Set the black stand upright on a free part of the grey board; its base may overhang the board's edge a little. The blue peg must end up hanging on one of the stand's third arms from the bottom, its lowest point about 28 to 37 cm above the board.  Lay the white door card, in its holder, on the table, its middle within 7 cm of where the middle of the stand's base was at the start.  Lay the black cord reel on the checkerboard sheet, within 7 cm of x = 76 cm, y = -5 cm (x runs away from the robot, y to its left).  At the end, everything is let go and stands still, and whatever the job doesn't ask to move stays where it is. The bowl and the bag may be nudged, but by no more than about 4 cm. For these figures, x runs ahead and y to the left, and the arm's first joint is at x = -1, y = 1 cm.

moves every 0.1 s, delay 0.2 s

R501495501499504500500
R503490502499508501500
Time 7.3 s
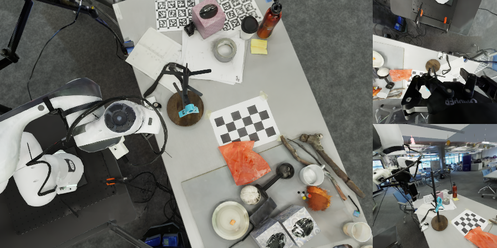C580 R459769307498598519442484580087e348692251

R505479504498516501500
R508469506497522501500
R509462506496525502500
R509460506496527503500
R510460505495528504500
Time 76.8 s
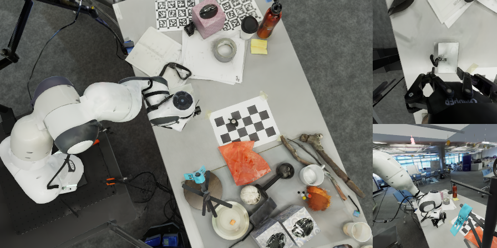C580 R497862323501600500595499531068e418714299

R508517499
R507517499
R506515499
R506513498
R506511498
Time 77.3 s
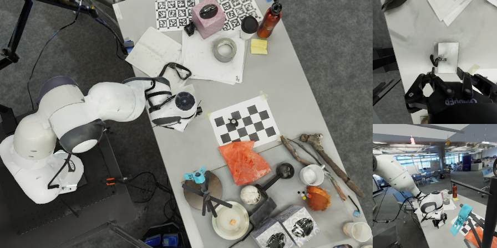C580 R498865323500600500595500531068e420716299

R506510498
R506509499
R506509499
R505509499
R504507499
R502504499
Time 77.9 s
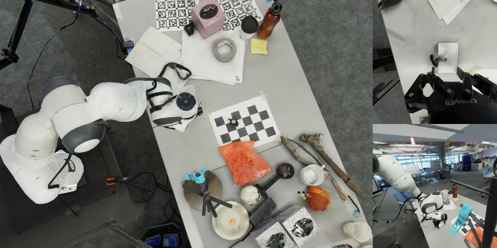C580 R499867322500600500595500531068e422717300

hold
hold
R498499500
R498499500
R498499500
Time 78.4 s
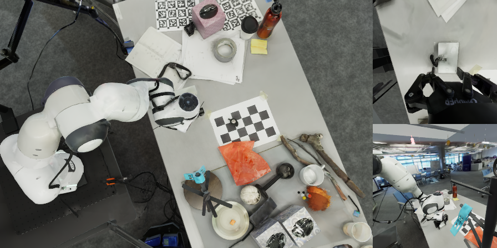C580 R500868323499600500595501531068e423719300

R498499500
R498499500
R498499500
R498499500
R498499500
R498499500
R498499500
R498499500
R498499500
R498499500
R498499500
R498499500499500500519
R499499499499500500519
R499499499499500499519
R500499498500500499512
R502498498
R503498498
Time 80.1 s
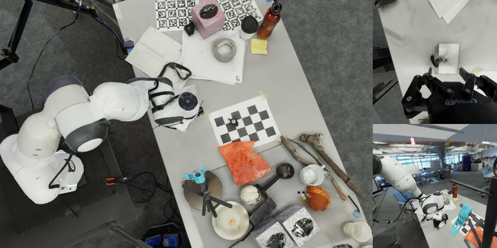C580 R498868323498600499595502532087e423719300

R503498498
R503498498
R502499499
hold
hold
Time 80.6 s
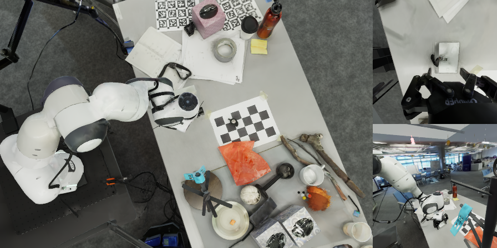C580 R499867322499600499595501531087e422718300

hold
R501493500
R501485501
R498466500
R495451498
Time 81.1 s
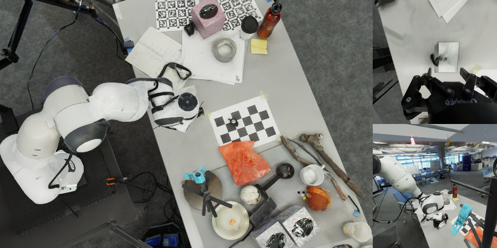C580 R499866322500600500595500531087e421716299

R485436495
R477428492
R471423490498500503500
R467422488498501503500
R469434489498501503500
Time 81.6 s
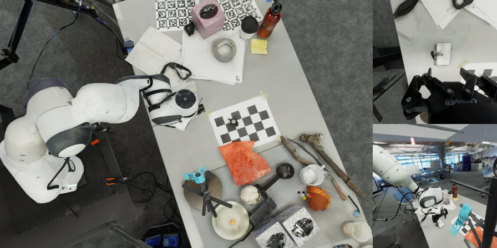C580 R498844322502600500595498532087e410705292

R473446489
R480467491
R487484493498501502500
R492495494497501502500
R496500495497501502500
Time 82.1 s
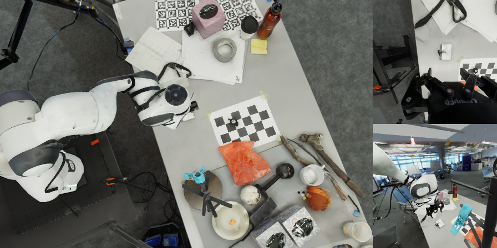C580 R491827320501600502595498532087e399696284

R498500496497501502500
R500499497497500501500
R500499498
R501498499
R502498500
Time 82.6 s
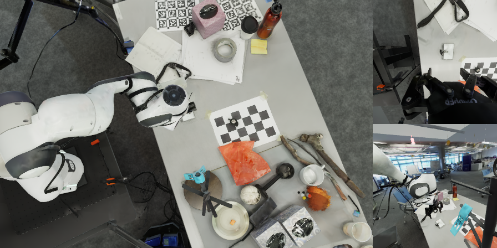C580 R489828319500600500595500532087e398696283

R503498500
R503498501
R502499501
hold
hold
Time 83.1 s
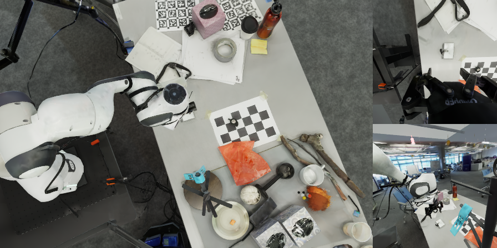C580 R490827319500600499595500532087e398696283

hold
hold
hold
hold
hold
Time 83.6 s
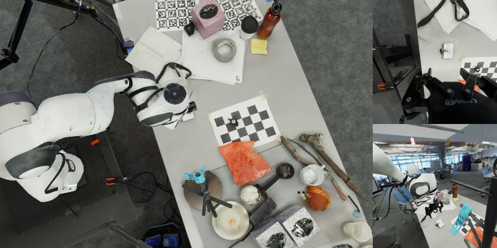C580 R490827319500600499595500532087e398696283

hold
hold
hold
hold
hold
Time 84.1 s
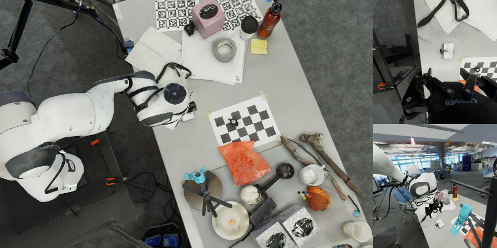C580 R490827319500600499595500532087e398696283

hold
hold
hold
hold
hold
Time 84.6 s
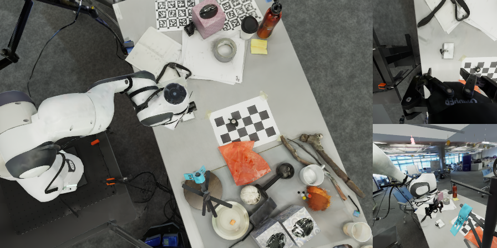C580 R490827319500600499595501532087e398696283

done
